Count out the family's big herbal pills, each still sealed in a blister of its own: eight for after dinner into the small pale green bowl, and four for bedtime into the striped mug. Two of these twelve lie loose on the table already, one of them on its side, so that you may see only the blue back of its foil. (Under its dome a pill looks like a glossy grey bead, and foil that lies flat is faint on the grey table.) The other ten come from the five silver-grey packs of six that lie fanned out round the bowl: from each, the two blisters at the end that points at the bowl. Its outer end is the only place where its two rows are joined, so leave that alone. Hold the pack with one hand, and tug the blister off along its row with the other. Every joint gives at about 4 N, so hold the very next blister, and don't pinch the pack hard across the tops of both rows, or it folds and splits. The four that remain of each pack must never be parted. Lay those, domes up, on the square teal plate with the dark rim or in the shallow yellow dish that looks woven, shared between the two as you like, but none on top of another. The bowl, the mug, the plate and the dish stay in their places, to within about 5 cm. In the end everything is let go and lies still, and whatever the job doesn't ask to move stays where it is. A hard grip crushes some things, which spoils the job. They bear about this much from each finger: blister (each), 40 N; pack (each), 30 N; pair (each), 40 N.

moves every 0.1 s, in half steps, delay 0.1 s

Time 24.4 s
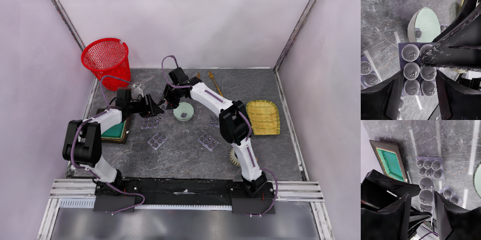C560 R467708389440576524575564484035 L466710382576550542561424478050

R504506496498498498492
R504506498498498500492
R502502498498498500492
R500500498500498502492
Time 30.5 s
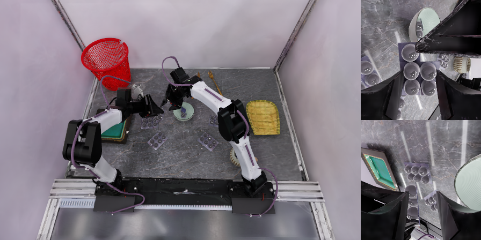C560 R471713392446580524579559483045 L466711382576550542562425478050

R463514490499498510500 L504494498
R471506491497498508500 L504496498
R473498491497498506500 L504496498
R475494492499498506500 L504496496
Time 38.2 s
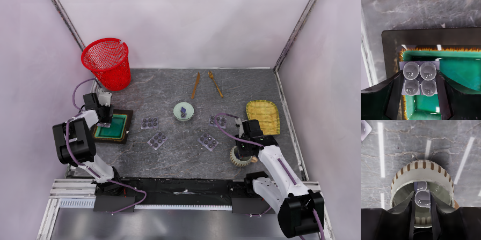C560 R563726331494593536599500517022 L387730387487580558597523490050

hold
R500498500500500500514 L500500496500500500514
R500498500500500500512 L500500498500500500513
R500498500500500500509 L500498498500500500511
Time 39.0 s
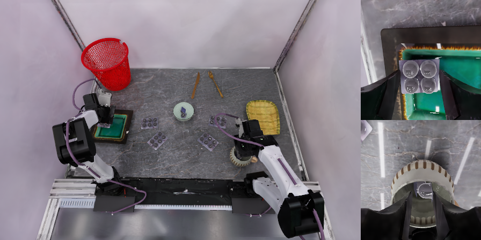C560 R563725331494593536599500517033 L387731386487581557597523490062

R474370519498502504500 L564380480502510498500
R434380541493506513500 L615400460501524494500
R399414552486510521500 L657440442497534488500
R374456563479516528500 L679492422486542481500
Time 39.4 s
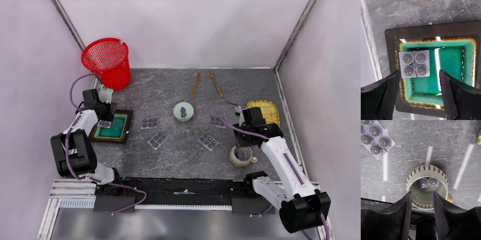C560 R557707338490591540598503519033 L396716384491579561596524484062

R363472574477524534500 L683530401478546478500
R356470585482528542500 L683540397476548476500
R349456597489530549500 L683532401479548474500
R343454602489530553500 L682526408481546474500
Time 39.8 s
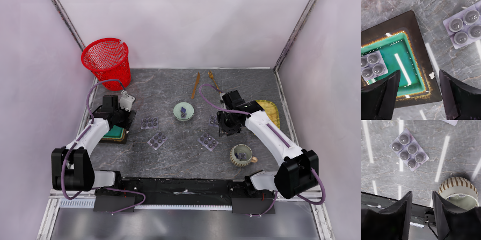C560 R538705349480594527598518512033 L424718372511582556589517457062

R339456602487528554500 L678526412483544476500
R335456601485526554500 L657534420484534479500
R335456601485526554500 L636538430486524481500
R335454599485524550500 L598532456490510485500
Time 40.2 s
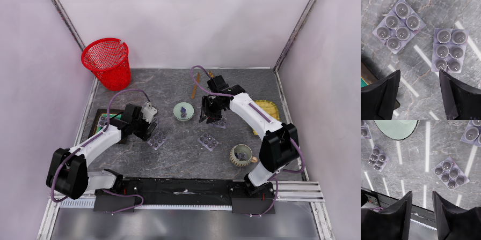C560 R515701366462589524592539500033 L450722359531584545575507435062

R339452596487522548500 L570528473493500489500
R352452587488518541500 L539516490497496490500
R367456576489516535500 L522506498499494494500
R397462554490512525500 L512502499499494494500
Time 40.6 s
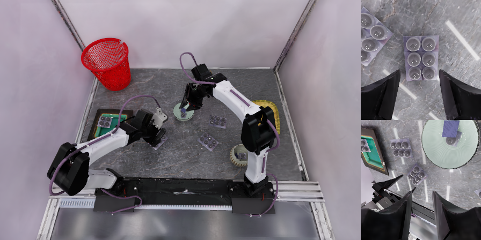C560 R493698381448582523582556490033 L460726355537584541572502431062

R420466540492510519500 L508502499498496496500
R451474517493508513500 L508504495
R474482501493506507500 L508504495
R487486491494504505500 L508504495
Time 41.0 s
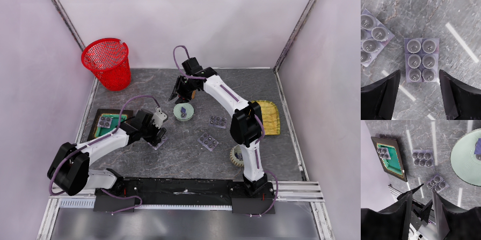C560 R482695389442578524577562486033 L460726355537583542573502432062

R489488493494502505500 L506504495
R489486493 L502504496
R489486493
R489488495
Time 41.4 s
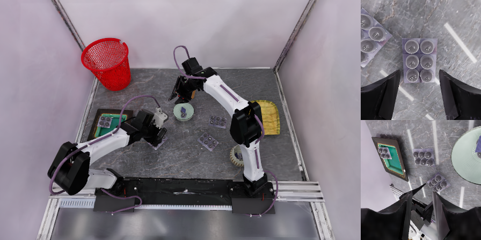C560 R482695388442578524576562484033 L461726355537583542574501433062

R492492497
R496498496
hold
hold
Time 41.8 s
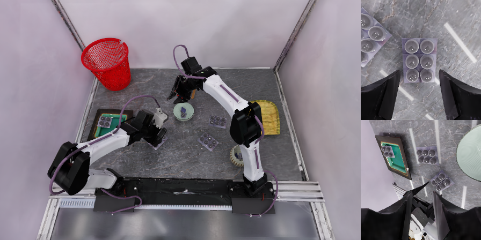C560 R481693388440577523575564483033 L461726355537583541574501433062

R502504500
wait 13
L505512506
L507524509
L509540511500502500500
L509548511
L509536513
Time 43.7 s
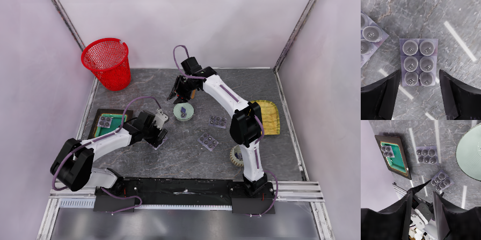C560 R481693388440577523575563483033 L461731355536584540574500433062

L510522515506504497500
L510506515508504497500
L509498513508504497500
L507498509
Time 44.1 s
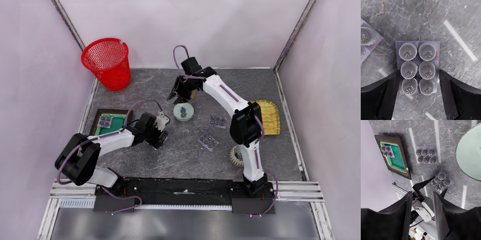C560 R481693388440577523575563483033 L462735355537584539573500432062

L505498508
L503500506
hold
hold
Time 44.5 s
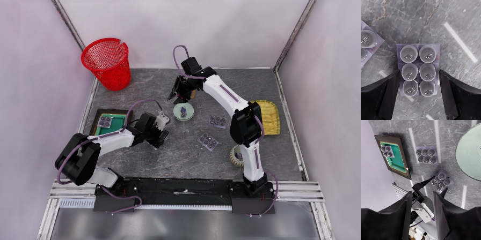C560 R481693388440577523575563483033 L462735356538583541573500432062

hold
hold
hold
hold
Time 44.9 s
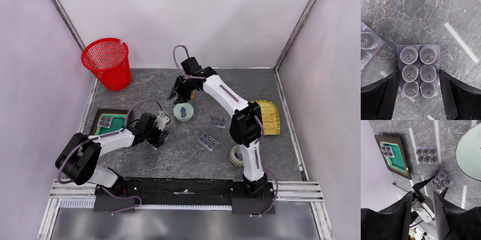C560 R481693388440577523575563483033 L462735356538583541573501431062

R500500502502500498513 L500500500500498500494
R500500502502500500512 L500500500500498500494
R500500502502500500509 L500500500500498500487
L500500500498498500487
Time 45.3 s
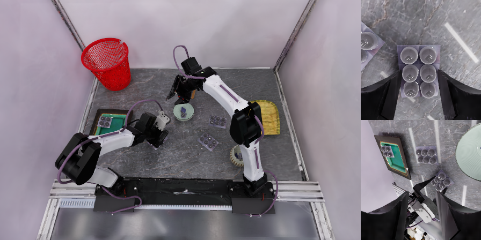C560 R481694388441577523575563483045 L462735356538583541573501431056

L500500498498498500487
R498496502 L500500498500498500487
R498496502 L500500498500500500494
R498496502 L498500498500500500494
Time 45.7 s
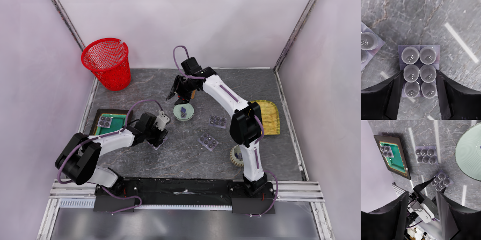C560 R481694387441577523576563483045 L462735356538583541573501431050

R498496502 L498480500498500500494
R498496502 L500460500498500500504
R498496502 L502424520490488481500
L504388540482478460500
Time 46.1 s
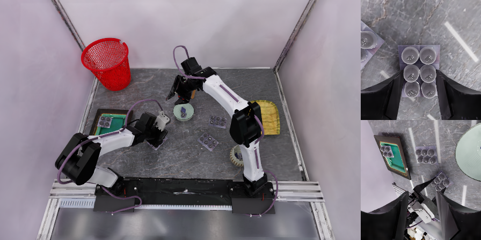C560 R481694388441577523575563483045 L462734356537584539572500431050

L513378569475466432500
L514388579470460417500
L523416570463462409500
L533434567458464406500
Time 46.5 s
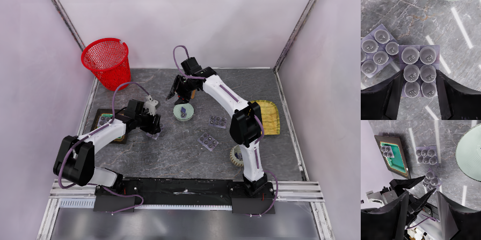C560 R481694388440577523575563483045 L460721366551576541581473448050

R482514504 L540436576465468411500
R465532508 L539424589476470416500
R455544511 L535418587489480433500
R451550513 L530418579499488450500
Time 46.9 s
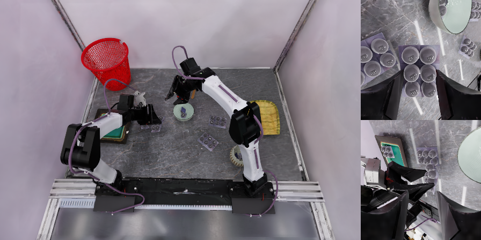C560 R479695388440577523576564485045 L462720375568563538573436475050

R467532511 L524428556505496467500
R483508514 L518440536508500477500
R491488513502506504500 L510452523509502485500
R493482513500506504500 L506462520507502489500
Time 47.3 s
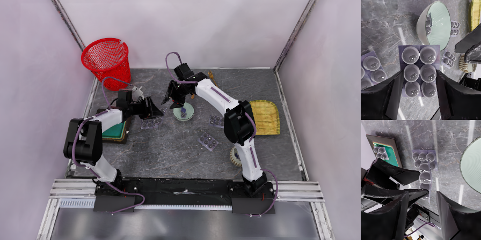C560 R474703388441578521577562485045 L465715381574554540565426481050

R495484511500506504500 L504464518509502491500
R495486509500506502500 L504464520509502491500
R498496504 L504468518509502493500
L503476512508502495500
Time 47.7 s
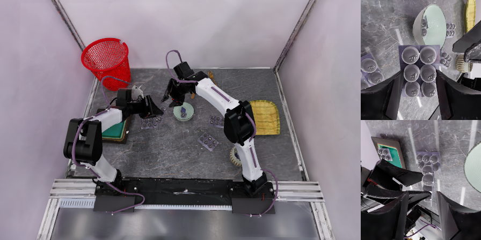C560 R473701389440577523576563485045 L465713382575552541563425480050

L501488506
R502506498
R504508496
R502506496
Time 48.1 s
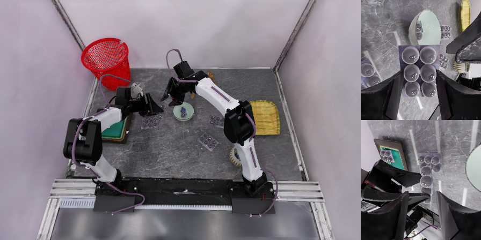C560 R473700390440577524575564484045 L465711384577549541561424477050

R502502496
hold
hold
hold
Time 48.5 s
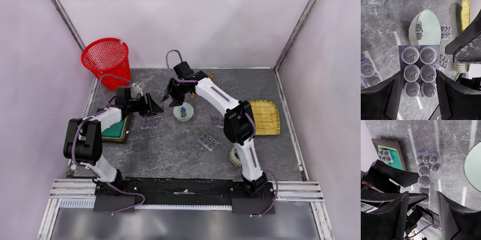C560 R473701389441577523576563483045 L465711384577549541561424477050

hold
R494522497
R487544495
R473560495
R461566496
R464544504
R477528506
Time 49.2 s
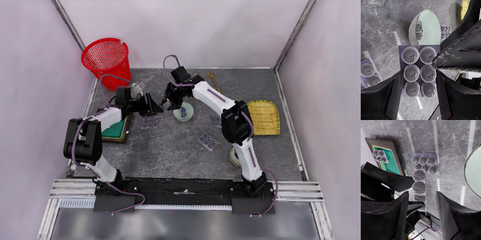C560 R470708388442578522577562484045 L465710384577549541561424477050

R489510509
R493498511
R493498509
R495496509
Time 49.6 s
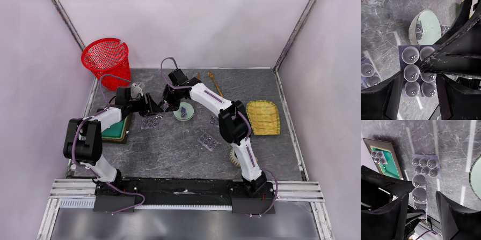C560 R468710388442578522577562484045 L465710384577549541561424477050

R495496509
R495496507
R495496507
R497498506
R496498504
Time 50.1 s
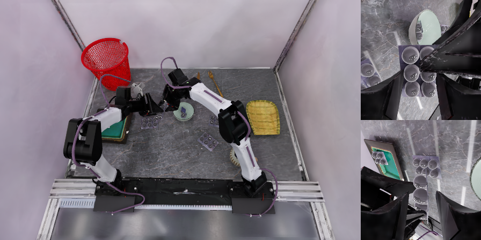C560 R468710388442578522577562483045 L465710384577549541561424477050

R496498504
R496498504
R498498502
hold
hold
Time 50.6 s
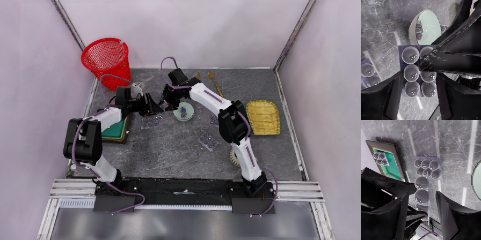C560 R467709389441577523576563484045 L465710384577549541561424477050

hold
hold
R500500500498500500495
R500500500498500500495
R500500500498500500492
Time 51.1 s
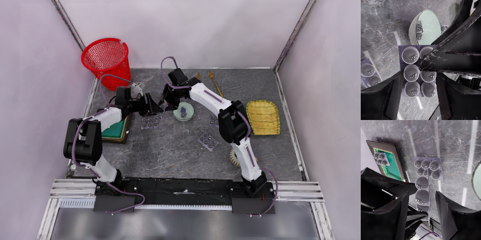C560 R467709389441577523576563484043 L465711384577549541561424477050

R502500498498500500492
R502500498498500500492
R502500498500500500492
R502500498500500500492
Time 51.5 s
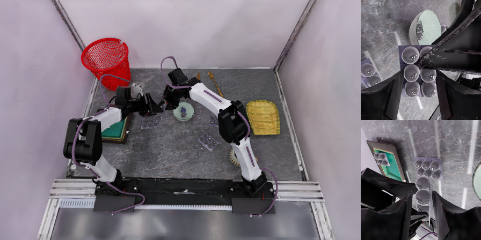C560 R467709389441577523576563484032 L465711384576549541561424477050

R502502500500500500492
R502500498500500500492
R502502498500500500492
R502500500500500500492
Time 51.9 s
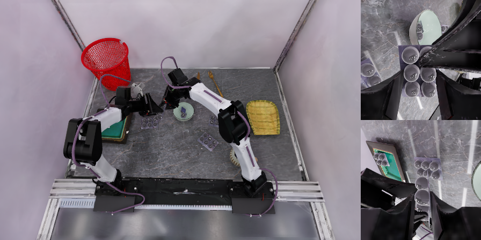C560 R467709389441577523576563483023 L465711384576549541561424477050

R502500500500500500492
R503500506500500500495
R505500510500500500495
R508498523500500500506
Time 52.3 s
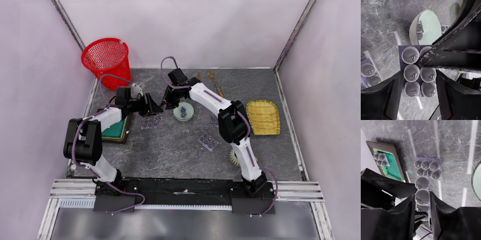C560 R467709389441577523576563483022 L465711384576549541561424477050

R512496535
R522496540
R539496544502500498500 L504498498
R583502524499506474500 L504500496
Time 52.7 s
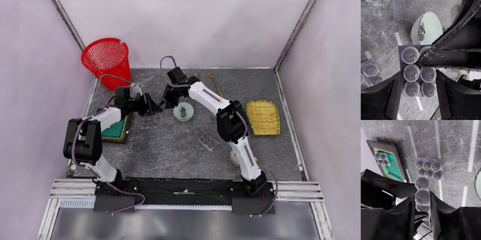C560 R466710390440577521576563483022 L464711385576550543562425478050

R626510510499512448500 L504500496
R656534494497518426500 L500502496
R680554486497522408500 L496504498
R659572486496518424500 L492504503
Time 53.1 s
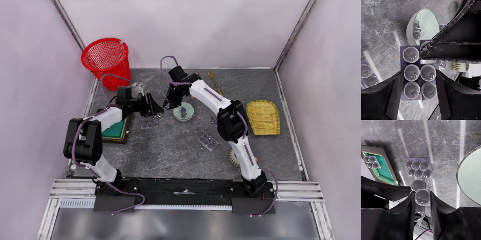C560 R475713390454586521584550479022 L466710383577549540561424476050

R609574483499508450500 L496504500
R563558488501502472500
R532530503507498487500
R514494519512498497500
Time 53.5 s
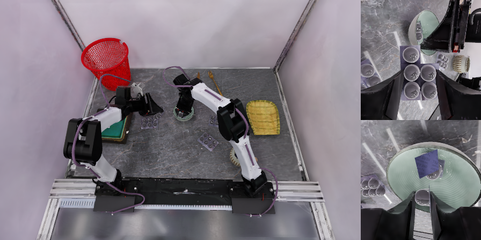C560 R490727386480596517593525471022 L465710384577549541561424477050

R510486517512498499500
R513484511508498497500
R515484507506498497500
R515482507506498497500
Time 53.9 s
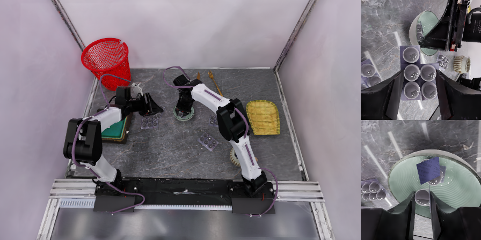C560 R490728388479596520592526472022 L465710384576549542561424477050

R515482507506498497500
R515482505506498497500
R513482505
R508482503
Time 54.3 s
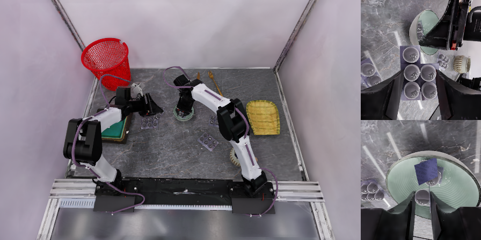C560 R491728388480596521593525473022 L465711384576550541561424477050

R502488502
hold
R500506498
R500508498
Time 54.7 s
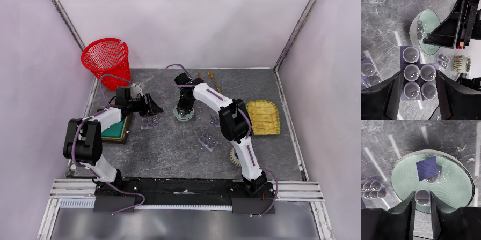C560 R492725389480595523593526474022 L465711384576550542561424477050

R500508498
R500506498
R500506498
R500506498
R500506498
R500506498
R500506498
R500506498
R500506498
R500506498
R500506498
R500506498
R500506498498500498524 L498500500
R500506498498500498524 L498500498500498498500
R500506498498500498519 L498498498512484495500
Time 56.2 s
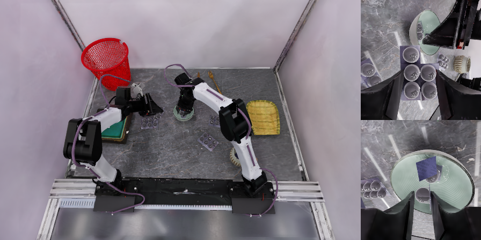C560 R492725389480595523593526474035 L465711384576549542561424477050

R500504498 L498496498523470490500
R502488496 L496490502523472492500
R503472494 L498478520521480492500
R479436494501498512500 L503470534518488494500
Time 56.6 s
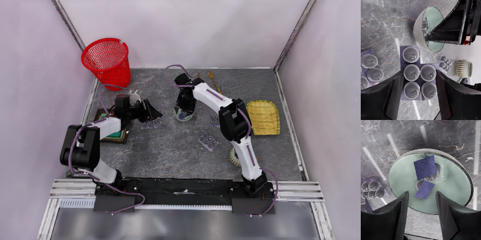C560 R492725388481596521593525474045 L464713380573546551562424480050

R453402497505496526500 L503480526512494497500
R420392502509490549500 L501490514504496500500
R396396504509486567500 L501494510
R388408505509486571500 L501496508
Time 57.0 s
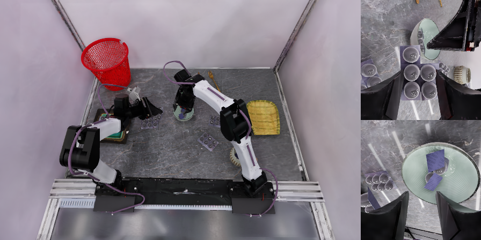C560 R488719389473594521591532475045 L464711383572542556561424478050

R386410509511488571500 L503496506
R404416510512492555500 L503496506
R418420508510494543500 L503496506
R440430502509494529500 L501496506
